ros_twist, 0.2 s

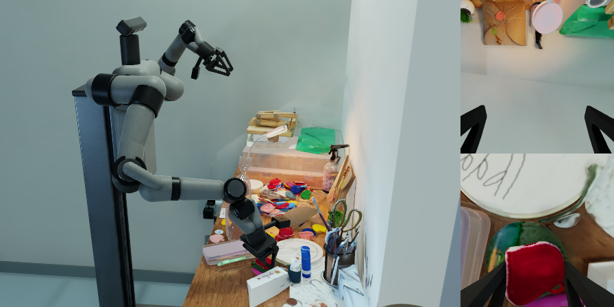R 440 -289 27, 28 21 -94, 60 -80 0, 50. L 276 246 490, 77 -1 -63, 2 100 1, 89. Camera 452 -1473 794, -9 93 -34, 100 10 0

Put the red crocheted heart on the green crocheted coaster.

right_twist: {linear: {x: 0.005, y: 0.000, z: -0.021}, angular: {x: 0.02, y: -0.01, z: 0.01}}
right_gripper: {position: 0.046}
left_twist: {linear: {x: 0.000, y: 0.000, z: 0.000}, angular: {x: 0.00, y: 0.00, z: 0.00}}
left_gripper: {position: 0.089}
